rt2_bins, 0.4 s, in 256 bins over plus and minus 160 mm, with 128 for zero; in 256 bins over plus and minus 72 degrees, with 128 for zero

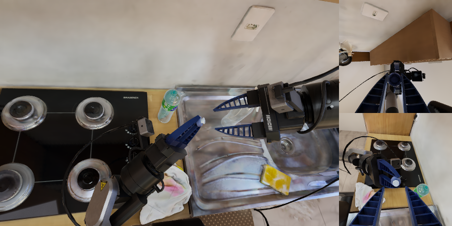R 309 -17 343, 13 80 -59, 99 -7 13, 41. L 315 25 310, 49 -67 55, -7 60 79, 25. Camera 153 198 711, 42 -23 -88, -11 -97 21

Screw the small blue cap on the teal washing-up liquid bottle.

0 131 138 120 128 128 128 156 128 128 128 128 128 128 255
